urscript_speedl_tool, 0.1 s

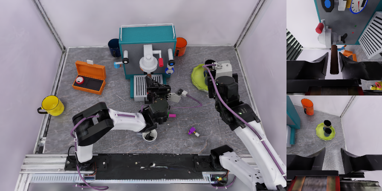R 320 695 435, 27 40 88, 93 -35 -12, 57. L 9 720 482, -6 -1 100, 0 100 1, 36. Camera 952, -2 87 49, 100 2 0

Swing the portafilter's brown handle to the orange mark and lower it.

speedl(in_tool([0.000, 0.000, 0.000, 0.00, 0.00, 0.00]), a=5) # right
rq_move(81) # right
speedl(in_tool([-0.007, -0.002, 0.034, 0.01, -0.03, 0.00]), a=5) # left
rq_move(149) # left
